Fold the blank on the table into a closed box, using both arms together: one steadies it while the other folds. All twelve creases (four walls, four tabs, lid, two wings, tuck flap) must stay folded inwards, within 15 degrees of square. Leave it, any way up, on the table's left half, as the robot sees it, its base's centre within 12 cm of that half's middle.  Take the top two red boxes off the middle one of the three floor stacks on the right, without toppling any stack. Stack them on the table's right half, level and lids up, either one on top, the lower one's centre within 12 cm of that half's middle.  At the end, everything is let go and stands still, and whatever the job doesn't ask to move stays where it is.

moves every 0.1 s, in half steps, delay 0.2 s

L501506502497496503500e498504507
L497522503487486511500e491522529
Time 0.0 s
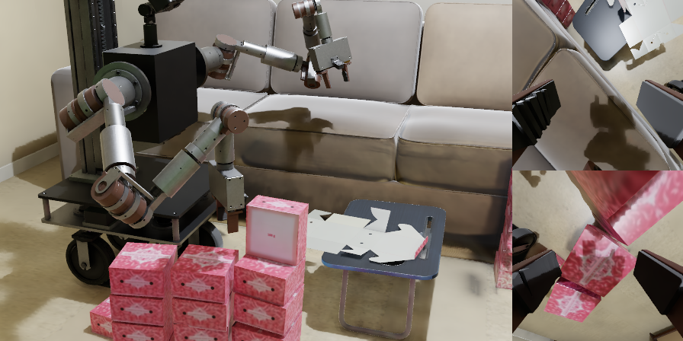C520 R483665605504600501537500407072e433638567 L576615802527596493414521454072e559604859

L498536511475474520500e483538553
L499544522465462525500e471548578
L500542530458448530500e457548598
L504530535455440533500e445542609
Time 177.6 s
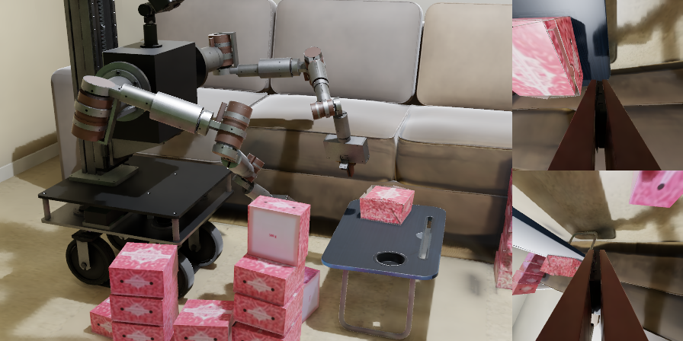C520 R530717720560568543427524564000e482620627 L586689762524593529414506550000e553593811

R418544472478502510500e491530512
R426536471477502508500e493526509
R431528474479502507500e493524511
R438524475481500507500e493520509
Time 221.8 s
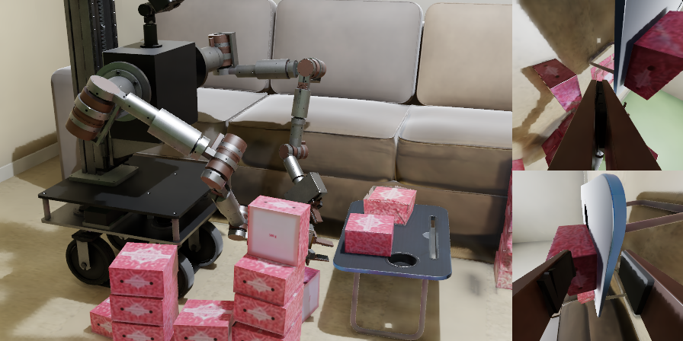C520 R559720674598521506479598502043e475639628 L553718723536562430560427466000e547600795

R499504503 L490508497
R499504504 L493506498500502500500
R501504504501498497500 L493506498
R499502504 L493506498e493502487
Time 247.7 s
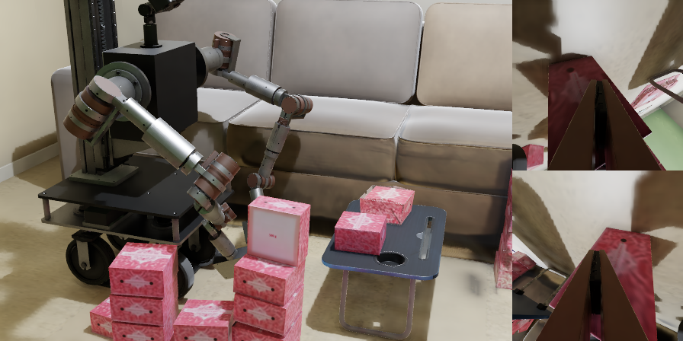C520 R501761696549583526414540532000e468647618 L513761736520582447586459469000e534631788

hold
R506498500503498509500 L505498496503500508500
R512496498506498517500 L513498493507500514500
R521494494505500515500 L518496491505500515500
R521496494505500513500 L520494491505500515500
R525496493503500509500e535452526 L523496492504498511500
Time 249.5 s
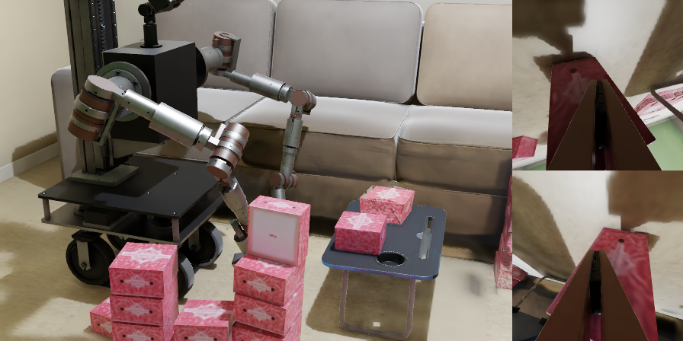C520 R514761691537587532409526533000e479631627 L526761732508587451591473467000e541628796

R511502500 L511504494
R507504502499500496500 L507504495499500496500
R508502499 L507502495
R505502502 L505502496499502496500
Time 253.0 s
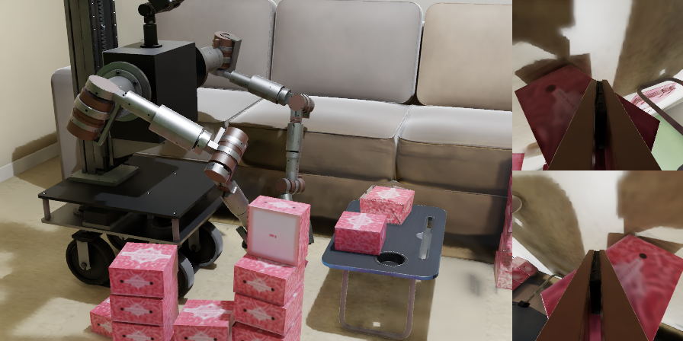C520 R526763687545585529412535532000e477635628 L537764728515584448588464468000e540632797

R510504499499500496500 L509504495499502496500
R510504499498500494500 L511506494
R508506499499500496500 L509506497499500496500
R508506499499500496500 L509504497498500494500e492504490
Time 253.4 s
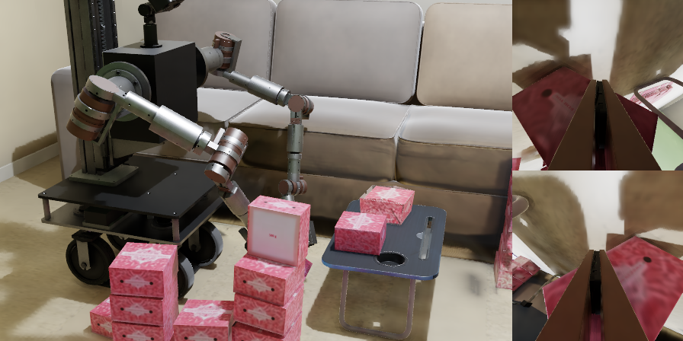C520 R529764686548584527414539532000e477636629 L541764726518583447586461468000e539633797

R507506502499500496500 L505506496498500494500
R504506501499500496500 L505506496498500494500
R503506501500500494500 L503506497
R503506501 L503506497499502496500
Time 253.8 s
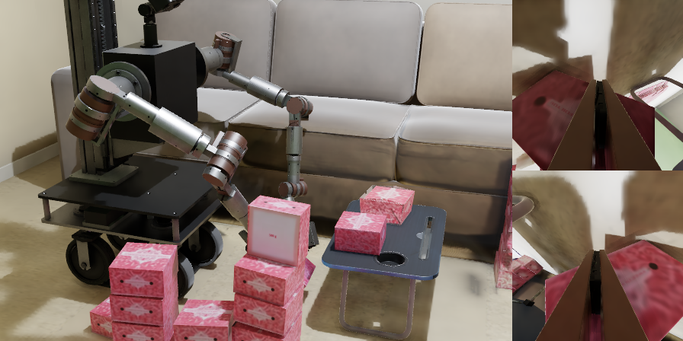C520 R531765685550582526415542531000e476638629 L543765726522581446585457469000e537635796

R503506501499500498500 L503504497498500494500
R503504501 L501504497
R501502502499500498500
R501502502499500496500 L501502497499502496500
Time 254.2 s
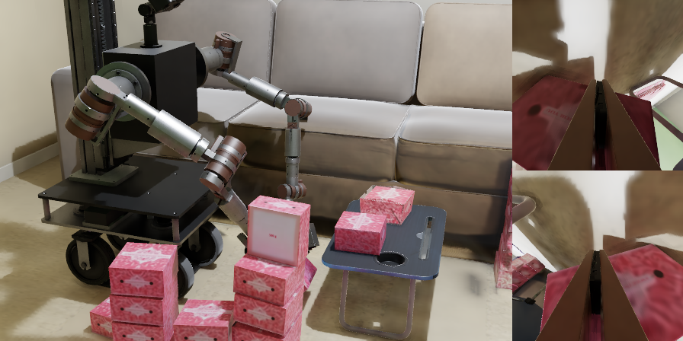C520 R531766685552581526416544531000e474641628 L543767726524580445584454469000e536637796

R501504504 L501504497
R501504502501500496500 L500504500499500496500
R503504501 L502504499
R499506503499500498500 L501504497499500496500
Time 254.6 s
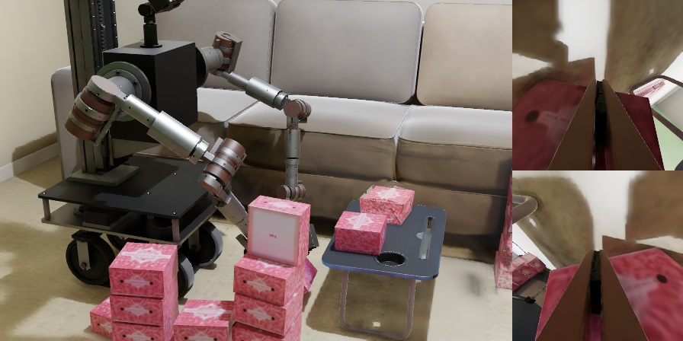C520 R532767685555580525417548530000e473643628 L544767725526579444582452470000e535638795

R501504502499500496500 L501504497
R501504502 L499506498499500496500
R501504502499500496500 L501504497498500494500
R503504501 L499504498
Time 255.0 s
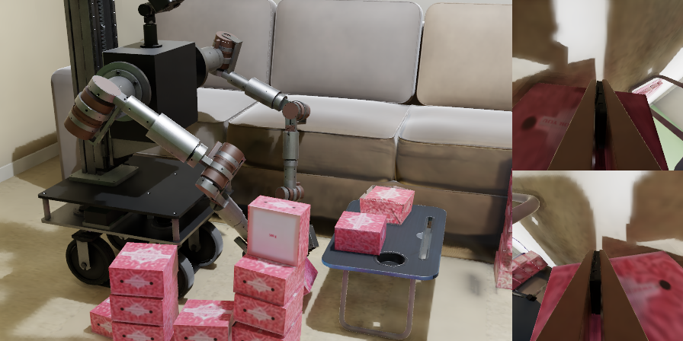C520 R532768685557579525418549530000e471645628 L544768725528578444581450471000e534639795

R499504503499500498500 L499504498499502496500
hold
hold
hold
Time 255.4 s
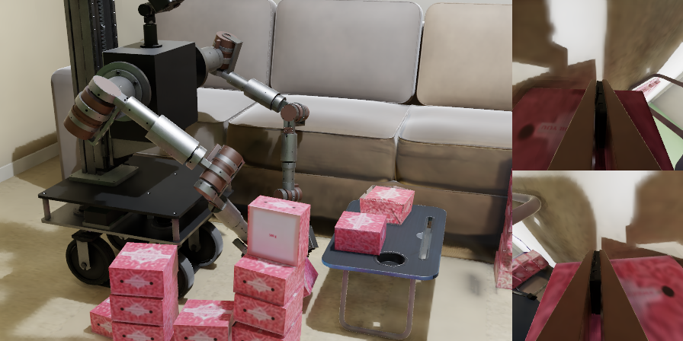C520 R532769685558578524419552529000e470647628 L544769725529577443580447470000e533641794

hold
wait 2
R501508504499502492500 L499508498498500494500
R499516504497502486500 L499514496496498489500
R492516507497500492500 L495512498497500491500
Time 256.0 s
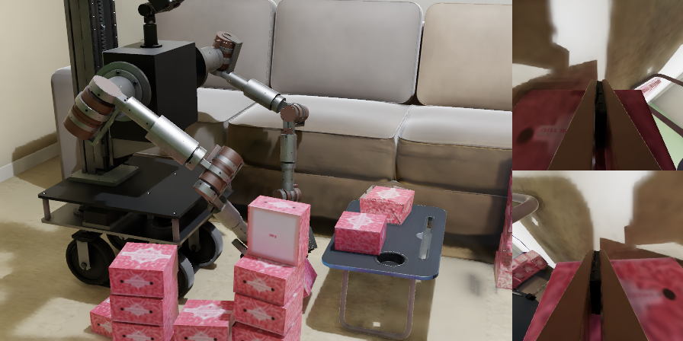C520 R534769684561576522422555529000e469649628 L545769725531575442578445471000e531642794

R492514507497500492500 L492512501499500492500
R496514506497500491500 L496514499499500490500
R493514505497500491500 L493514498497502491500
R494508506 L494508500498500494500
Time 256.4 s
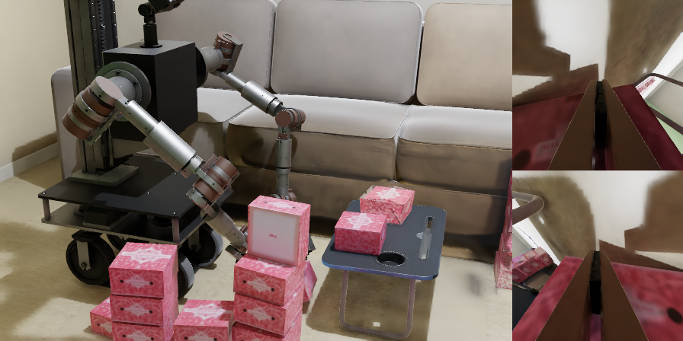C520 R533772684567572520426561528000e464655630 L544773725537572441574439473000e527646793

R493508505501500496500 L496508499498500494500
R497508503499500492500 L497508499497500492500
R495510504497500492500 L494510500497502492500
R494510506498500494500 L493508498497502492500
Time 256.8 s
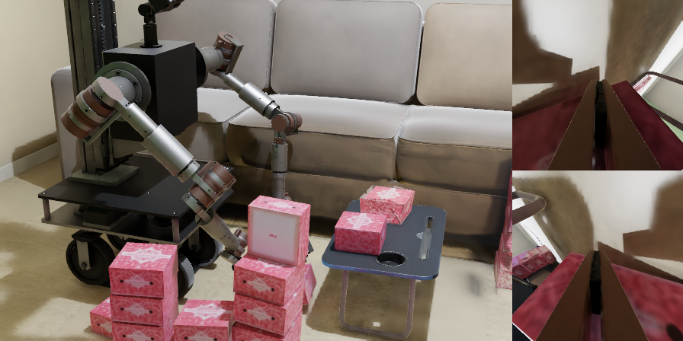C520 R532774685571568519430566527000e461659631 L543775725541569440571435474000e524650793

R496508506 L496506499
R496506506499500496500 L496506499499500496500
R497504503 L497506499498500494500
R495506504499500496500 L496506499499500496500
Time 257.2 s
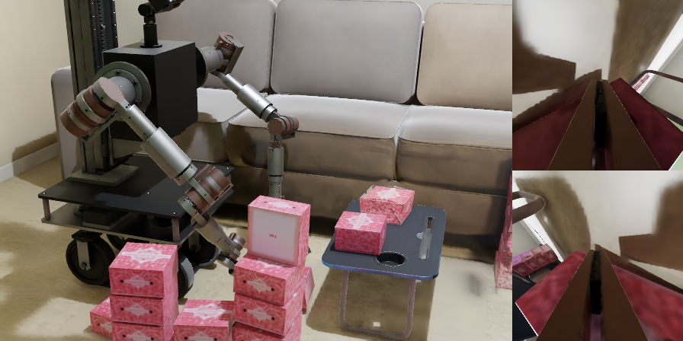C520 R531775685574565518432569525000e458662634 L543776726544566439568431475000e521654793

R498504505 L494506500499502496500
R496506506501500496500 L496504499499502496500
R499504503e483514506 L497504499499500496500
R495504504499500498500 L497502499
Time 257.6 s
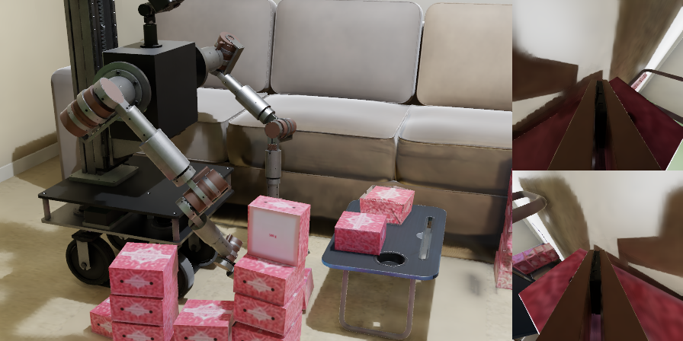C520 R531777685576563517435571525000e456664636 L542777726546564438566429475000e518656794

R499504503 L496502499499500496500
R498504505499498496500 L497504499
R498504505 L496506499499500496500
R495506504499500498500 L497504497
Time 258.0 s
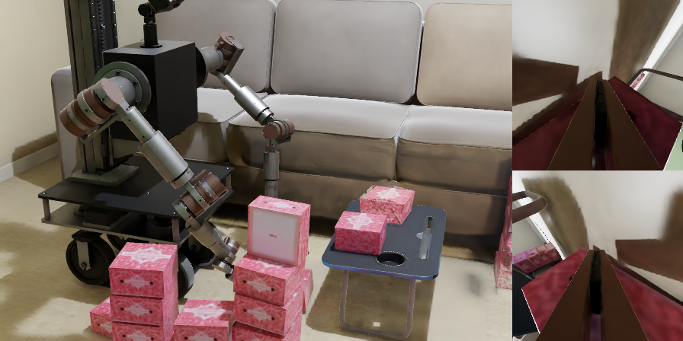C520 R530777685577562517436573524000e454666637 L542778726547562438564427476000e516658794

R497504503499500496500 L496504499499502496500
R498504505 L497502499
R498504505499500496500 L496506499499500496500
R497502503 L497502499
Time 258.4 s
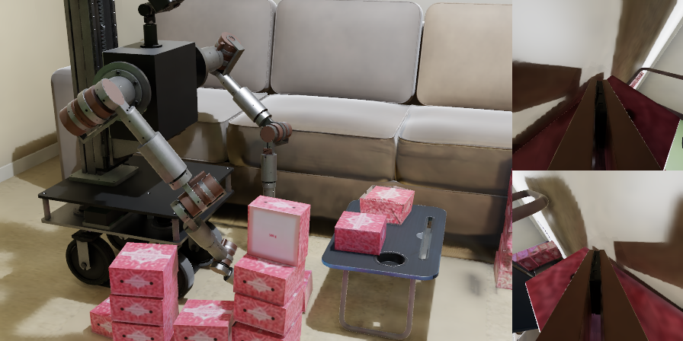C520 R530778685578560516438575523000e452667639 L541779726549560437562425477000e514660795

R496502506 L496502499
R499500504
Re494504496
hold
